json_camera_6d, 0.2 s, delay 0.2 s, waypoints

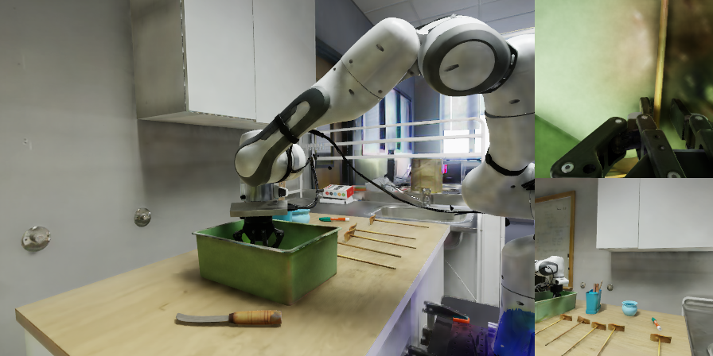R -20 227 812, 4 100 7, -100 3 5, 25. Camera 292, -4 -100 -6
{"arm": {"position": [-0.020, 0.227, 0.812], "rotation": [-0.051, 0.067, -0.996, -0.998, 0.032, 0.053], "gripper": 0.025}}

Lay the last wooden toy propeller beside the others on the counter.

{"arm": {"position": [-0.020, 0.227, 0.814], "rotation": [-0.044, 0.060, -0.997, -0.998, 0.036, 0.047], "gripper": 0.023}}
